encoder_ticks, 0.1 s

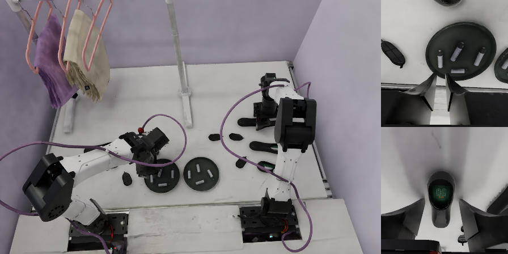R joints -6 122 88 -55 10 85, 399 -341 15, 0 -17 -99, -100 3 -1, 65. L joints -48 86 53 -51 -8 -52, 165 120 58, 18 1 -98, 8 -100 1, 19. Camera -166 -26 967, 50 -1 -86, -5 -100 -1
1976,3440,3054,1419,2159,3020,65,1506,3030,2654,1472,1957,1453,19

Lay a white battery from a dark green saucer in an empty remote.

1988,3403,3071,1370,2158,3000,66,1481,3016,2584,1588,1895,1433,19
